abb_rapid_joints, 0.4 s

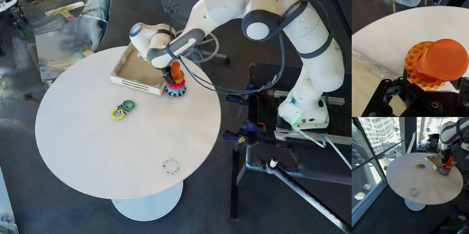R joints -3 44 -3 -88 -9 108 -20, 592 -100 108, -40 -15 -90, -34 94 -1, 78. Camera 429 824 1166, 9 -54 -83, -99 -16 0
MoveAbsJ [-2.9,43.9,-3.0,-87.7,-8.8,108.4,-19.8], vmax, fine, tool0;
g_MoveTo 78.1;

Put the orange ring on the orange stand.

MoveAbsJ [-2.8,44.6,-3.1,-88.7,-8.5,110.5,-18.1], vmax, fine, tool0;
g_MoveTo 38.3;
